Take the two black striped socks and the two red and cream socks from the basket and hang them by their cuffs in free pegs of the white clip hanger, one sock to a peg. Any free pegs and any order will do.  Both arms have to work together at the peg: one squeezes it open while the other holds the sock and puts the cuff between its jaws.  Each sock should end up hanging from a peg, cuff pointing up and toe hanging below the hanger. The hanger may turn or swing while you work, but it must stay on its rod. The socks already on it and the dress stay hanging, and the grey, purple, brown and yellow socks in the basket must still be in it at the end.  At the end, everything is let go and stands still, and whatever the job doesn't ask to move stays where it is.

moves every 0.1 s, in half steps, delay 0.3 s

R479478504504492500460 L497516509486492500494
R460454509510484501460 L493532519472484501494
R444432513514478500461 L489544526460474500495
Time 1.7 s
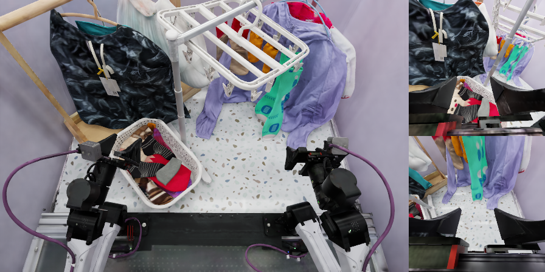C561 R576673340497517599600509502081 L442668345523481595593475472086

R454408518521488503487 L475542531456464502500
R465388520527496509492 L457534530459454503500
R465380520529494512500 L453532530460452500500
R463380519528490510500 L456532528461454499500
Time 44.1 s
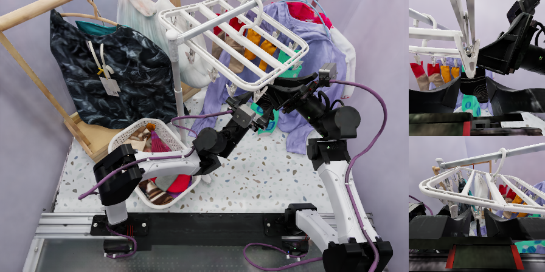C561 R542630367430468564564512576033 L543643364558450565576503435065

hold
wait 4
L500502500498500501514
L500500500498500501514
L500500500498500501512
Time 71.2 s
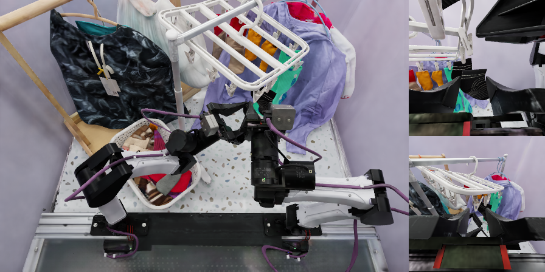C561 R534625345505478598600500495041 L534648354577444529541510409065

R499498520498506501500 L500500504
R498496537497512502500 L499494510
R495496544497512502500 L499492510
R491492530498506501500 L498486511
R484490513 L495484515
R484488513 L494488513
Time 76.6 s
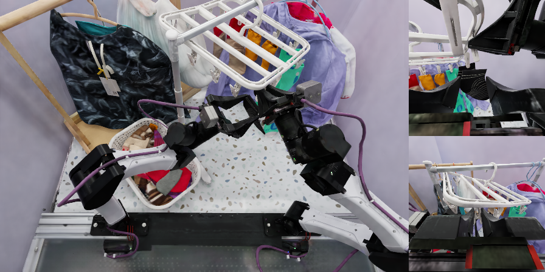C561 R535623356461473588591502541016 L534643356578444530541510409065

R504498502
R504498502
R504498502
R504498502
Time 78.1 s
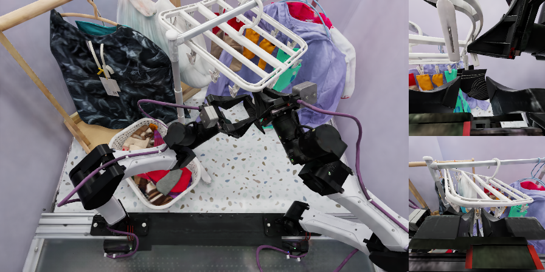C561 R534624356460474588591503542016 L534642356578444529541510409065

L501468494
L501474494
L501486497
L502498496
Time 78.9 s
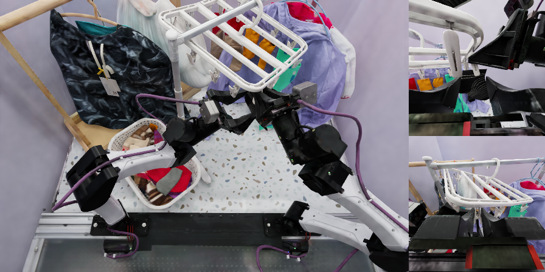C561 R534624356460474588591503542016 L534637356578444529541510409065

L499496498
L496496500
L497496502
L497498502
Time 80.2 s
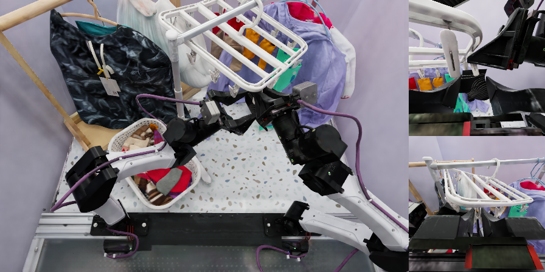C561 R534624356461474588591503542032 L534637355578445530541510409065

hold
hold
hold
hold
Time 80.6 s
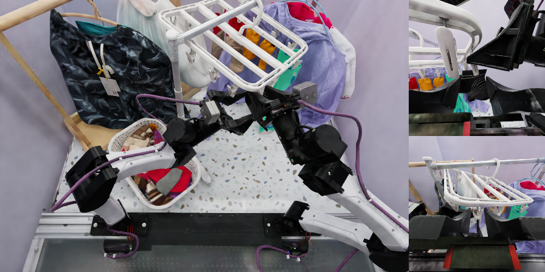C561 R534624356461473588591503542033 L534637355578445530541509409065

hold
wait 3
L500500500500500500522
L500500500500500500522
L500500500500500500519
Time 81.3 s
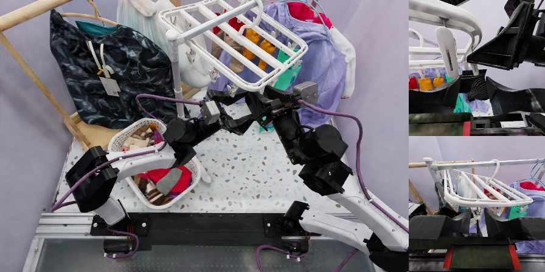C561 R534624356461473588591503542033 L534637355578445530541509409065

hold
hold
hold
hold
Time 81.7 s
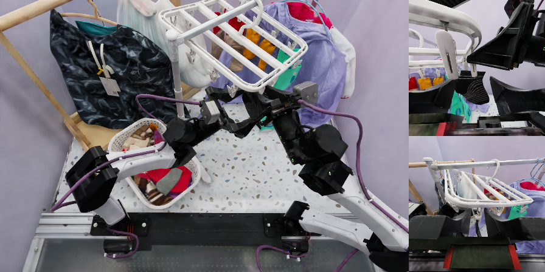C561 R534624356460473588591503542033 L534637355578444530541510409086

R503500491 L484514494
R508500483 L468526487
R511500476 L443544482493494500500
R513502472 L428548480487490499500
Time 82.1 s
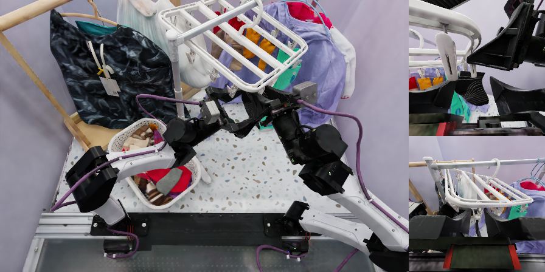C561 R534624356460474588591503542033 L533637355578444530541509409086

R514504477 L435536487488488496500
R518512476 L432532499480478494500
R520518473495506496500 L432538506471470495500
R521530463491506489500 L427554509460464497500
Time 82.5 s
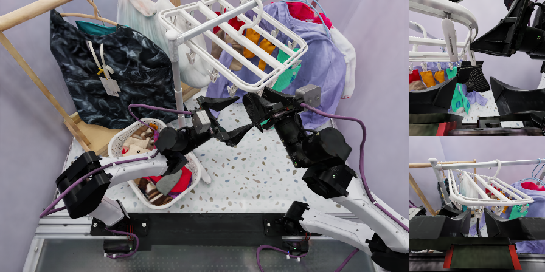C561 R536622351459471586590504544033 L524643351577446534545507411086

R526538455489506486500 L427556509456462498500
R532544453485508484500 L430564514452460500500
R537546454485512484500 L432578520449458502500
R531542475487514484500 L432588520447456506500
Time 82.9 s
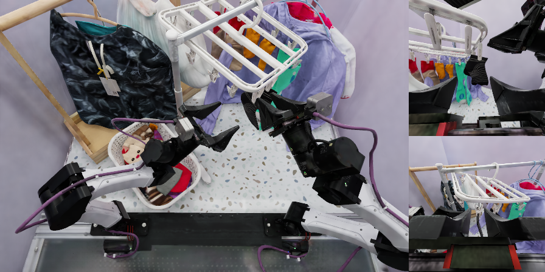C561 R538622344456473586588505547033 L512645349567447552558493419086

R524534494491516487500 L430592521447456506500
R521530510494518487500 L428594518447456506500
R512526511495514489500 L428596518448456508500
R507524507496510491500 L429598515446458509500
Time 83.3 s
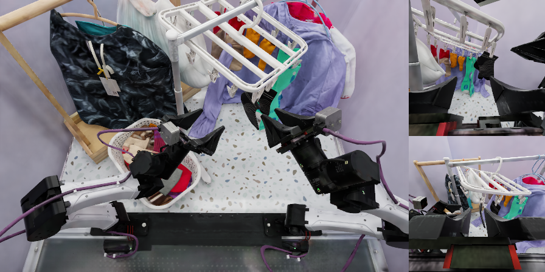C561 R541624338456478587588505547033 L501650349553458574571475434086

R504522507498508489500 L428600513447458510500
R500520504499506491500 L428602511447458510500
R497518502498502494500 L429604508448458512500
R494516502 L430604510448458512500
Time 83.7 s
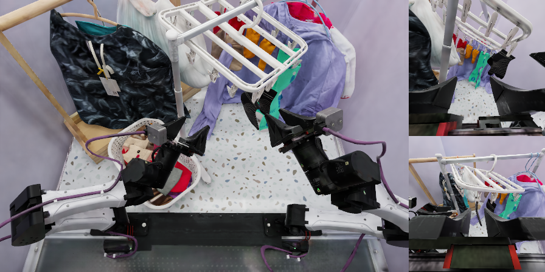C561 R542625339459479589591504542033 L491655350538471588579461453086

R493510500 L430598510448458512500
R494504499 L429586508451458508500
R496500498 L428580506451460508500
L422586505451458508500
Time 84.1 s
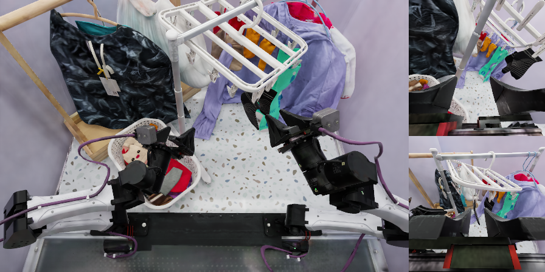C561 R543627339460481590591501541033 L480666351520492598586454478086

L417590504451458508500
L412594504450456511500
L408594502450456511500
L408592498450456511500
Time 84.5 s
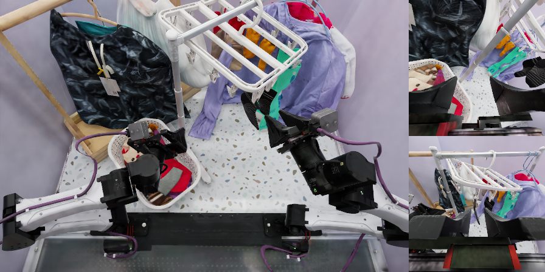C561 R542627339460481590591501541033 L470672351502515599585448506086

L409588492449458509500
L411584488449460507500
L413576487450460504500
L415574486449462502500
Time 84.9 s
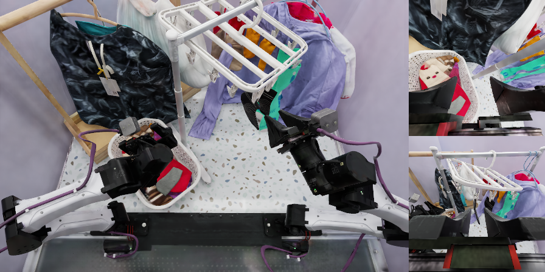C561 R542627339460481590591501541033 L459682353482535592582453534086

L419572486449462502500
L423570483449464502500
L427568483448464500500
L434570486448464500500
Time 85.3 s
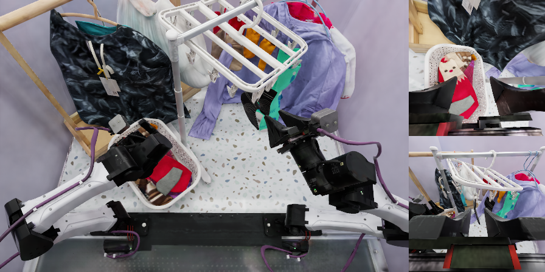C561 R542627339460481590591501541033 L448690354466550580573460556086

L440572489450464499500
L456574495451468498500
L470570498456472498500
L480560499462476496500
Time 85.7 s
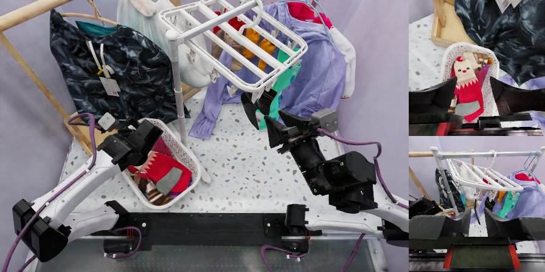C561 R542627339460481590591501541033 L436700355452567557558475578086

L486548497467478497500
L487540494473480499500
L487532494477484501500
L486528490479486501500
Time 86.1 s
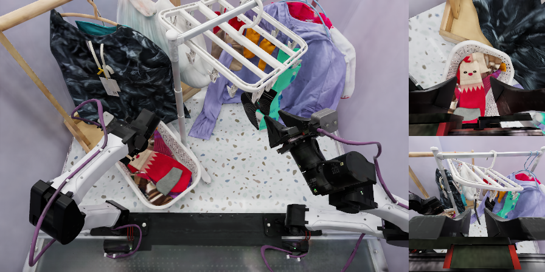C561 R542627339460481589591501541033 L434708357448575540548487587086

L486526490479486501500
L486524490479486501500
L486524490479486501500
L485522488481488503500
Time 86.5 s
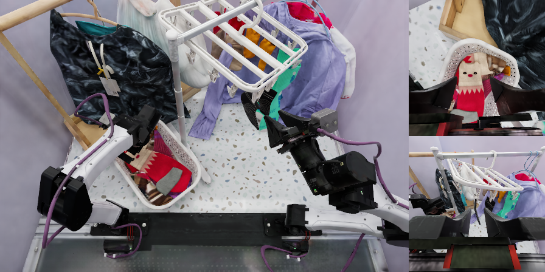C561 R542627339459481589591501541033 L434712358447578533543491590086

L486516485483490504500
L487512484486492504500
L488508482486494504500
L486508483486494504500
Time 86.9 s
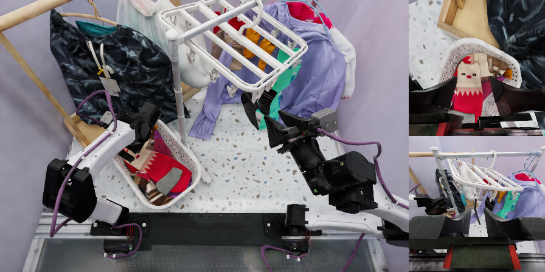C561 R542627339459481589591501541033 L433714360447579529540493591086

L486508483486494504500
L485508481486494504500
L488506482488494503500
L492504484492496503500
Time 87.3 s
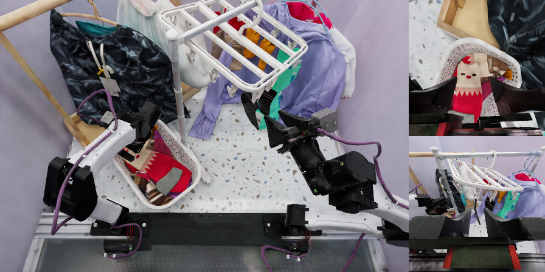C561 R542627339459481589591501541033 L433714359446580528539494592086

L496500491
L497500495
hold
hold
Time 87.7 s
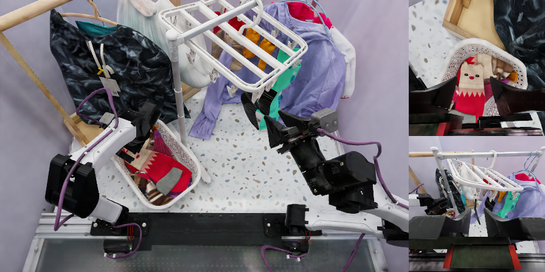C561 R542627339459481589591501541033 L432715357445580523537499593086

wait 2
L498520501500508500500
L496536500500512500500
L493540497500514500500
L494540499500512500500
L502532506504508500500
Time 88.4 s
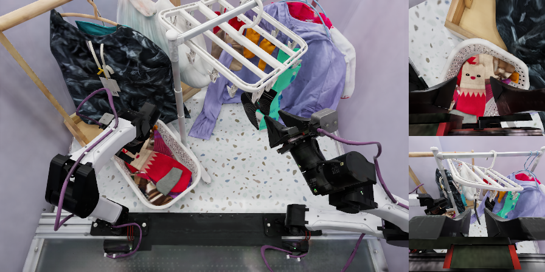C561 R542627339459481589591501541033 L431717357444580522538501592086

L503524508506506498500
L502524503504506500500
L501524502
L500524500
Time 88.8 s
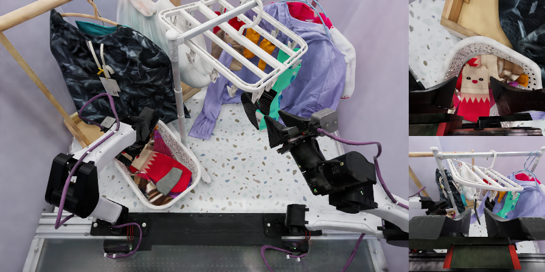C561 R542627339459481589591501541033 L431722357445580524540500591086

L500526500
L502528499
L501530497
L501524497
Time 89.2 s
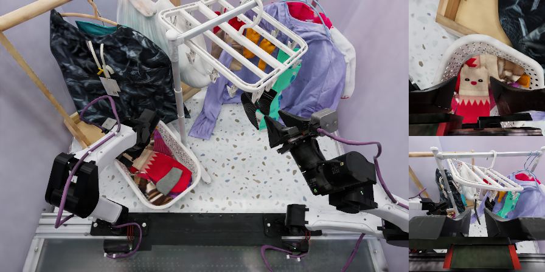C561 R542627339459481589591501541033 L431724357446580525541499591086

L499520498
L499514498
L500514496
L498514494
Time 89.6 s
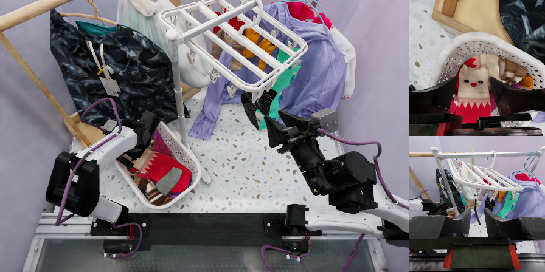C561 R542627339459481589591501541033 L431725357446580526541499591086

L498514494
L498510494
L499506498
L499504498
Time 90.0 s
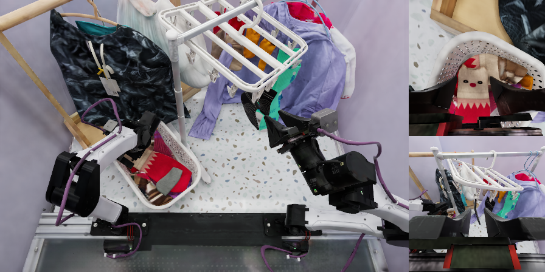C561 R542627339459481589591501541033 L431726357446580526541499591086

hold
hold
hold
hold
